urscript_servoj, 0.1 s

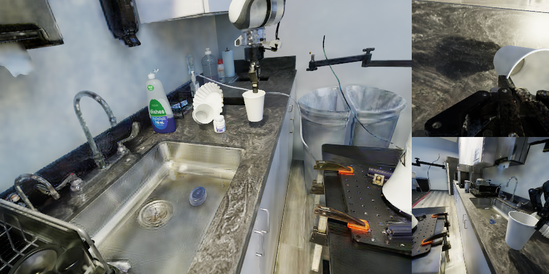R joints -5 14 -35 -117 13 123 -50, 447 -334 299, -3 11 -99, -3 99 11, 2. Camera 275 538 569, 39 -80 -46, -92 -37 -14
servoj([-0.0910, 0.2373, -0.6045, -2.0458, 0.2343, 2.1440, -0.8798])
rq_move(248)

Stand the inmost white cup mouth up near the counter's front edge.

servoj([-0.1216, 0.2460, -0.5997, -2.0762, 0.2859, 2.1703, -0.9448])
rq_move(251)
